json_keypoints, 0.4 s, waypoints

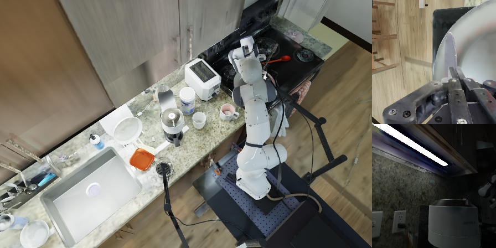R 392 -478 200, -63 4 -77, 77 2 -63, 3. Camera -83 552 1556, 37 -29 -89, -63 -77 -1
{"arm": {"points": [468.4, -482.8, 292.6, 383.4, -478.7, 207.2, 401.4, -478.2, 192.5]}}

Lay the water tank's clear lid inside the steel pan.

{"arm": {"points": [480.0, -498.1, 252.8, 395.2, -500.0, 167.3, 410.5, -499.6, 154.5]}}
